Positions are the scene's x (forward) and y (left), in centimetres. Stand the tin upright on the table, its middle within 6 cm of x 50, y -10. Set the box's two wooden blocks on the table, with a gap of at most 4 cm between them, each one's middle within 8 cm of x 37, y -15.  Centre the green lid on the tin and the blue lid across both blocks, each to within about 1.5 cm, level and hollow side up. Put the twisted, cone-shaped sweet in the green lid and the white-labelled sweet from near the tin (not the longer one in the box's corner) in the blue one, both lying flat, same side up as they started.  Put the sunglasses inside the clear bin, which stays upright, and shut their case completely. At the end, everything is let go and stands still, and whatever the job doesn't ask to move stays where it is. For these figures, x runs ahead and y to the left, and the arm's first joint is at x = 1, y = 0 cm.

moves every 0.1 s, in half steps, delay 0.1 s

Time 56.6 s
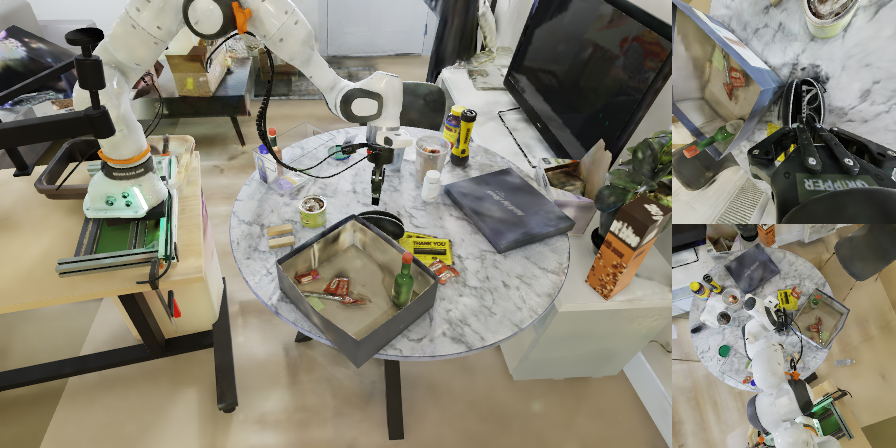C543 R524698485493594466515535592010e427572505

R512512499
R508502500
R504496501
R500494500
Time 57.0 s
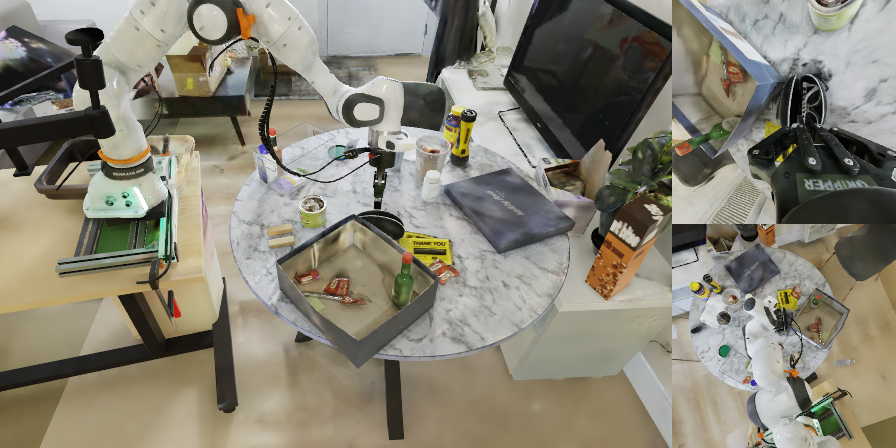C543 R525700484495593465514536592010e428574505

R496496501
R494496502
R495496503
R493496504
R493496504
R492496502
R493496504
R496506501
R498516501
R498530494
R502542491
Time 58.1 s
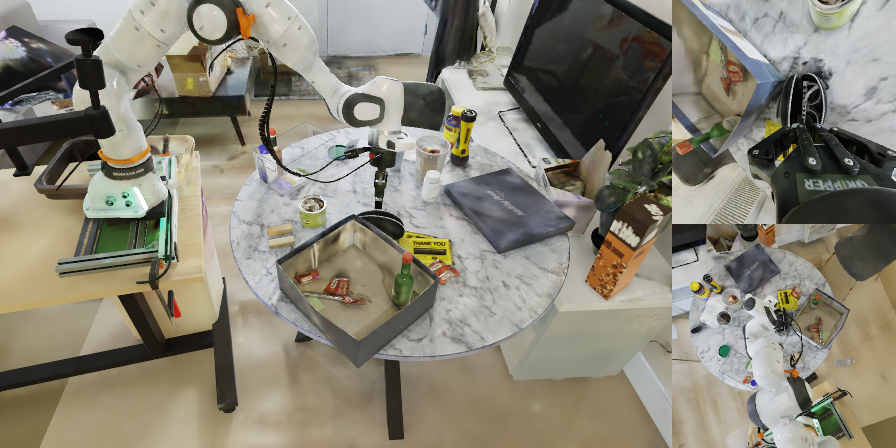C543 R525700484495593465514536592010e428575505

R502554485
R504560483
R504550484
R507546486
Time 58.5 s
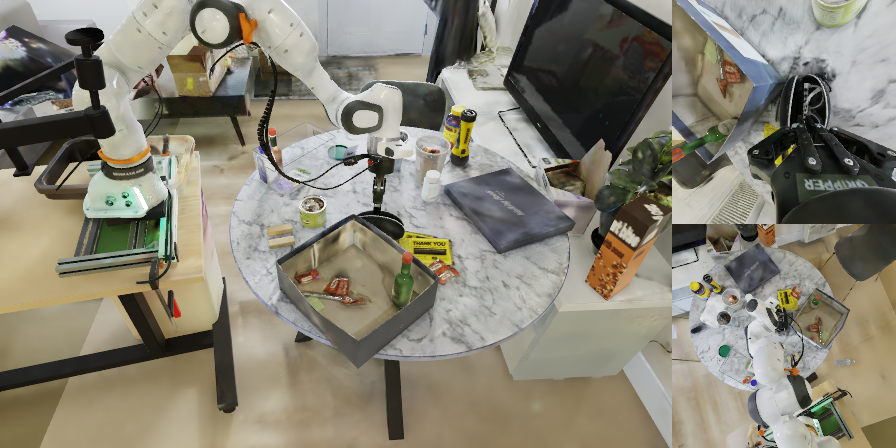C543 R524706482495593465513535593010e429577504

R510538489
R510536489
R512532491
R513526493
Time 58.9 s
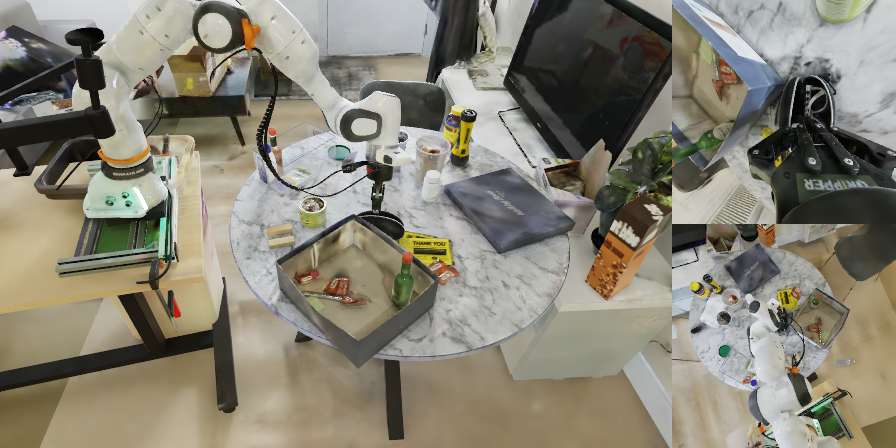C543 R524709481494594465513535593010e430579504

R513520495
R514516496500500500540
R514514498500500500540
R514514498500500500540
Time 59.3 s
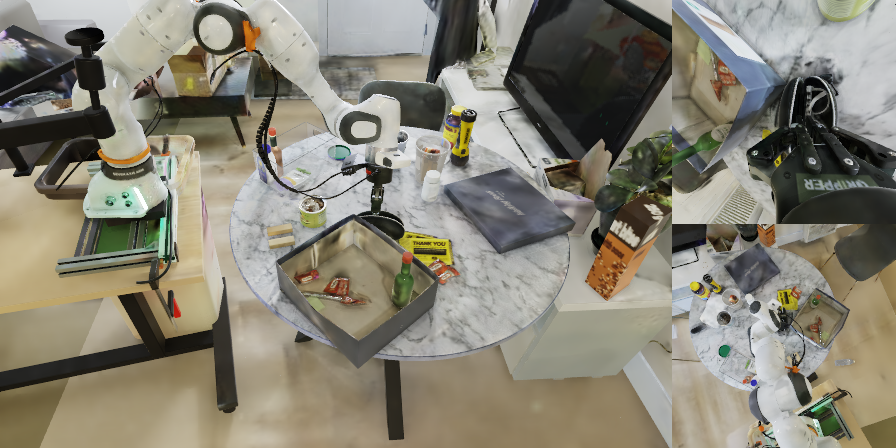C543 R524710481494594465513535593022e430580504

R514514498500500500539
R514512496500500500529
R510510497500500500520
R506506498500500500511
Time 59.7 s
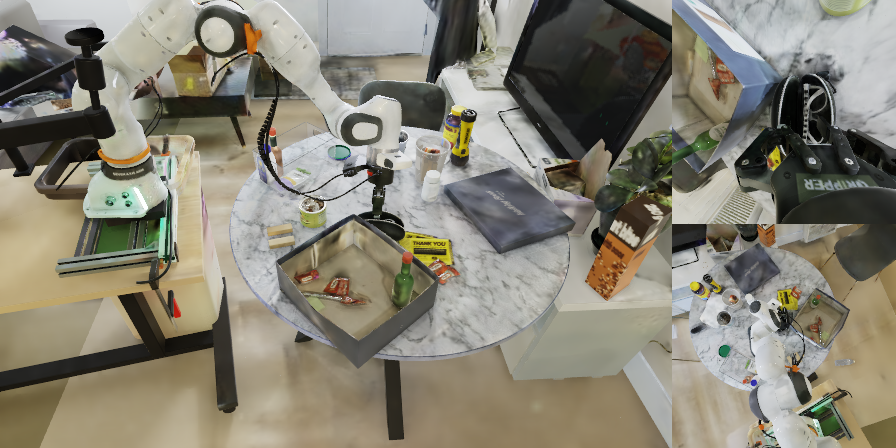C543 R525712480495594465514535593059e431581504

hold
hold
R497496503
R496496501
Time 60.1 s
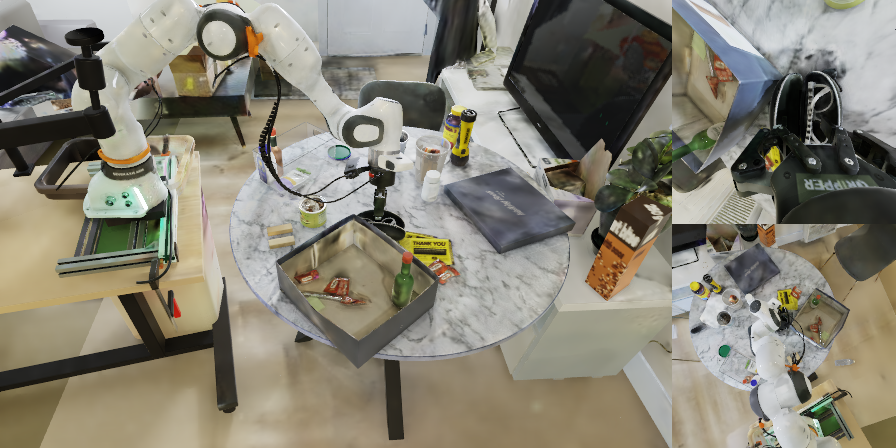C543 R526712480495594465513535593061e431582503

R496496501
R496496499
R496496499
R496496499
R496496499501502502461
R496496499501502502461
R496496501501502502464
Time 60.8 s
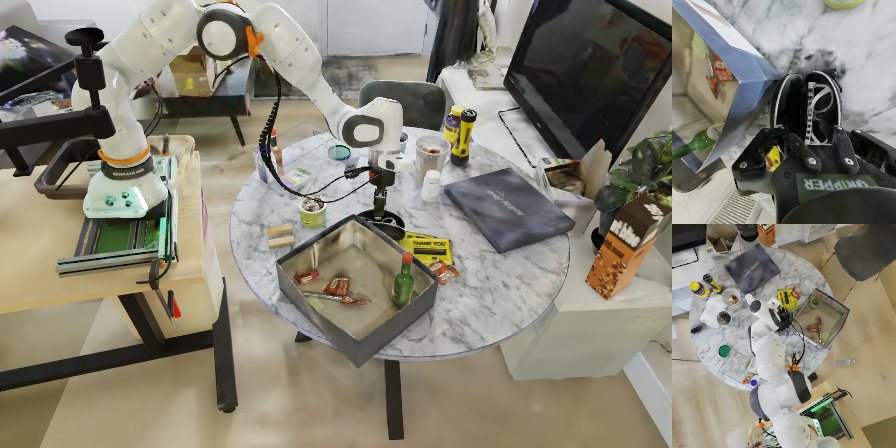C543 R526712480495593465513536593048e431582503

R498496501500500500474
R499498502502500499484
R499498502502500499494
hold
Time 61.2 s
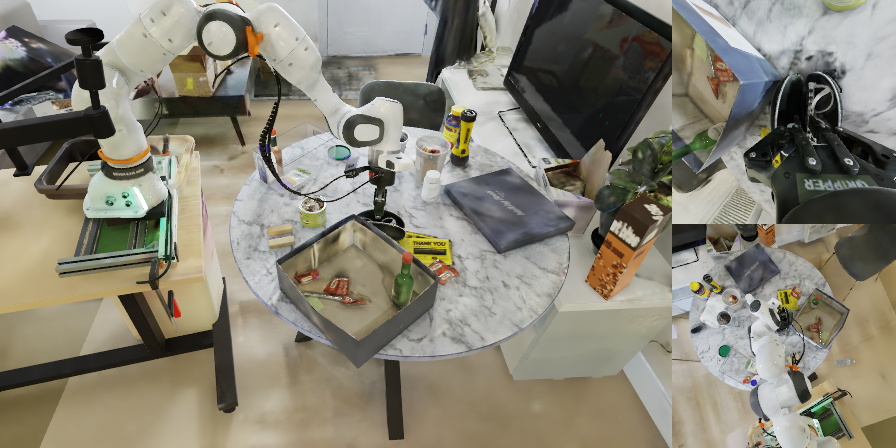C543 R526712480495593465513536592022e431582503

hold
hold
R496502501
R496502501
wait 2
R497498505508500498500
R500496506514500498500
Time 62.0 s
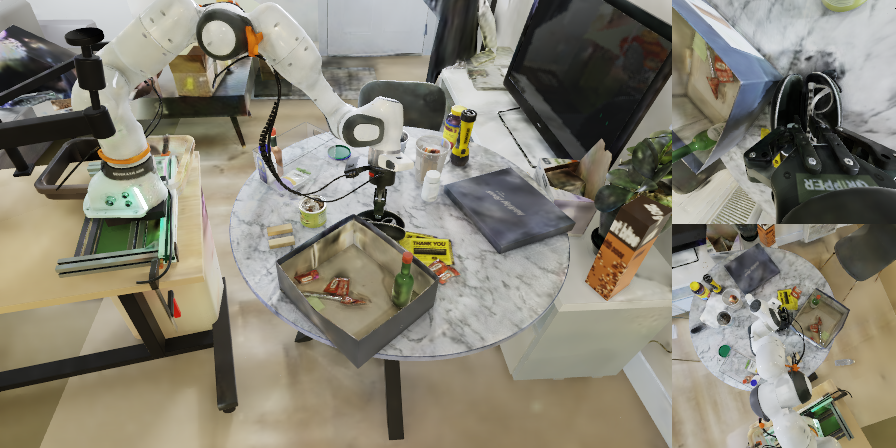C543 R525712481494594466514535593022e431581502

R503494510524502496500
R505492511531502494500
R504492509531502492500
R504492507527500493500
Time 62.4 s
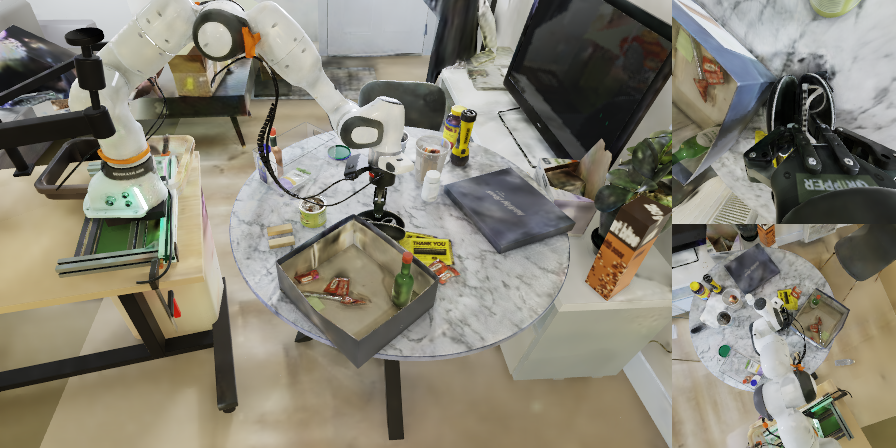C543 R526711483495598479515521597022e431579498

R502496506515500494500
R500500506507500496500
R500502506
R500504506
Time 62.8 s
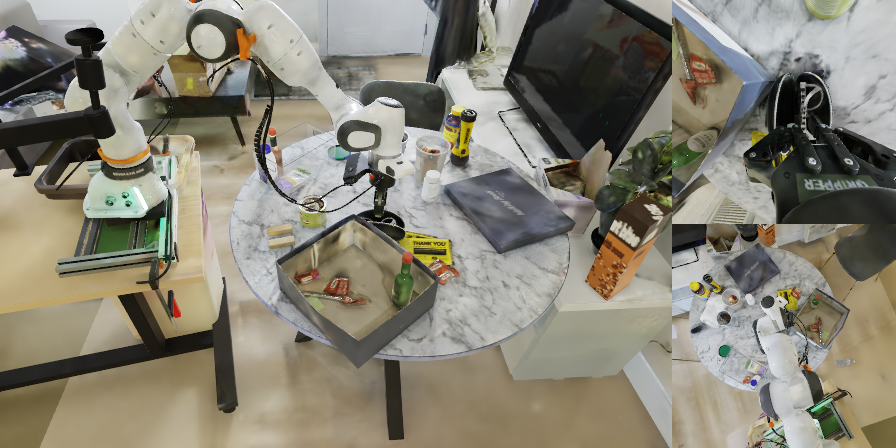C543 R526710483496599486515514598022e430577494

R501504502
R502504499
hold
hold
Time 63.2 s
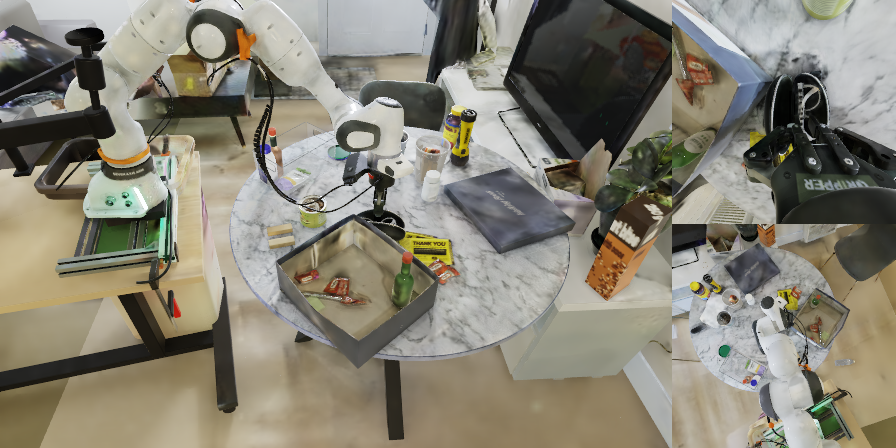C543 R526711484497599486515514598022e430577494

hold
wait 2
R497510497
R493518498
R493520498
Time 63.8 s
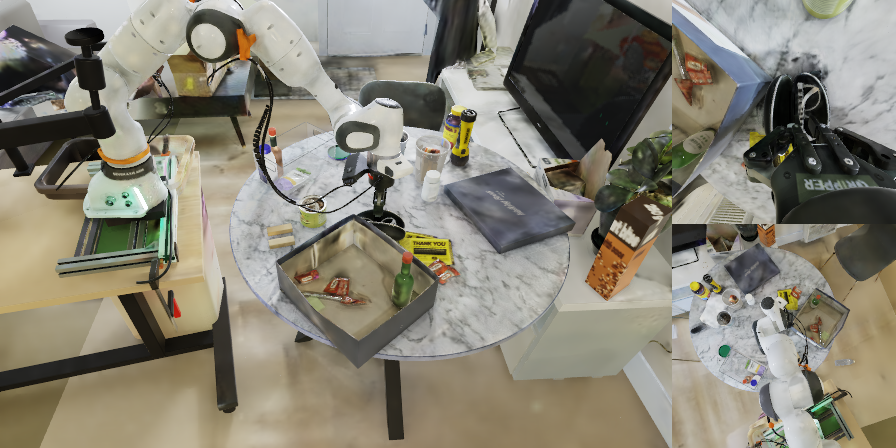C543 R526711484497599487515514598022e430577494

R496522499
R501524498
R503526497
R505526497
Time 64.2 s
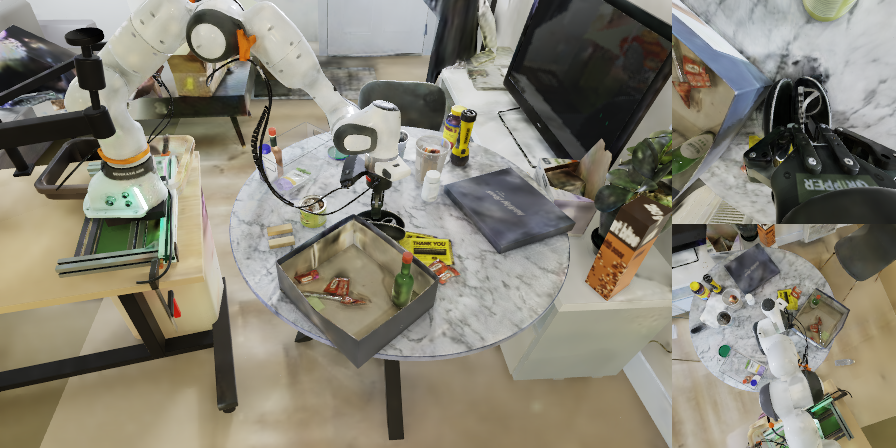C543 R524713483497599487515514598022e431578494

R507528496
R507530496
R507524496
R510520497
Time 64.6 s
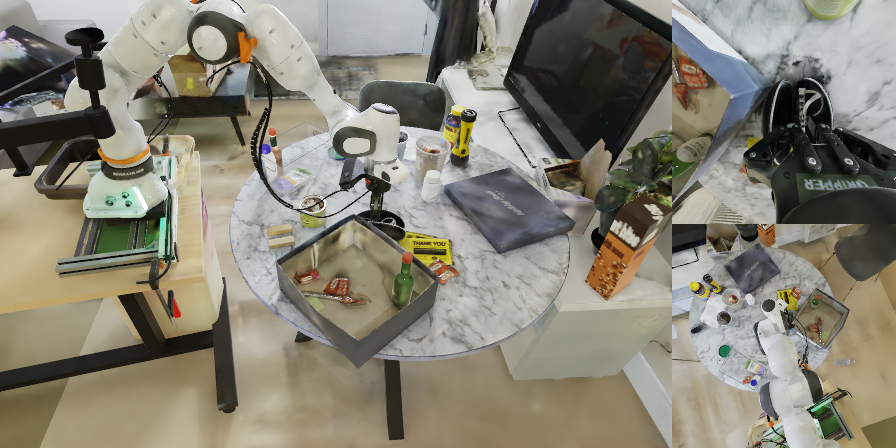C543 R524715483497599487515514598022e431578494

R510516497
R512514497
R512514497
R512514497
R512512499499500498478
